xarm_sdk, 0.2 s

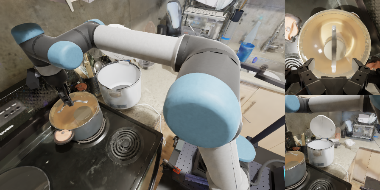R 695 159 429, -1 0 -100, 84 -54 0, 78. Camera 222 343 885, 32 -58 -75, -88 -48 0
arm.set_servo_cartesian([694.5, 158.5, 428.5, -179.8, 0.4, 57.1])
arm.set_gripper_position(777)

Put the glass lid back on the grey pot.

arm.set_servo_cartesian([671.8, 141.5, 478.5, -179.8, 0.4, 57.1])
arm.set_gripper_position(850)
